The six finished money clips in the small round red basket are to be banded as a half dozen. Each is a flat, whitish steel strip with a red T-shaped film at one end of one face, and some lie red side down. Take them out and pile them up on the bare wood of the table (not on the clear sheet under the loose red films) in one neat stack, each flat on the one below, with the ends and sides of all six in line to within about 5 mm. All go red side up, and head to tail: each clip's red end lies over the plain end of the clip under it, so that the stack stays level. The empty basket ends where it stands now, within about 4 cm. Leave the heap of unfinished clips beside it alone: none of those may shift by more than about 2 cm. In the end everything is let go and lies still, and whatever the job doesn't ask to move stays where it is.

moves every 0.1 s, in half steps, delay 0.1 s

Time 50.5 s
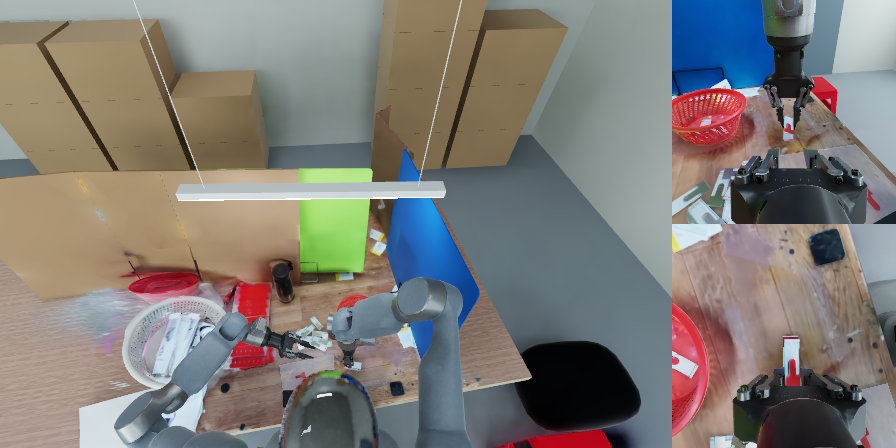C547 R517821373506600496487497401020e561672356 L486803376588546490489500401032e384746304

R502508501
R500506500
R500506500500500500506
hold
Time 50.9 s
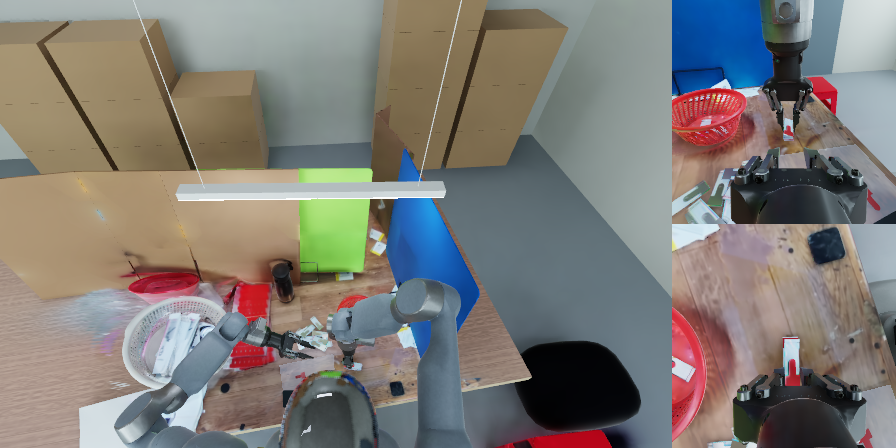C547 R517823373506600495486496401020e561673356 L486803376588546490489500401032e384746304

R500500500500500500514
R502500501
R502500501500500500496
R500500500500500500491
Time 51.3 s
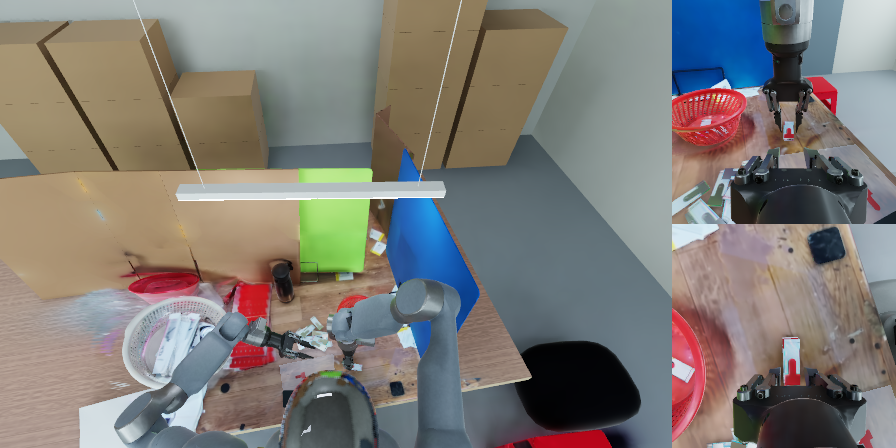C547 R517823373506600495486496401029e561674357 L486803376588546490489500401032e384746304

R500500500500500500504
R500500500500500500508
R500500500500500500506
hold
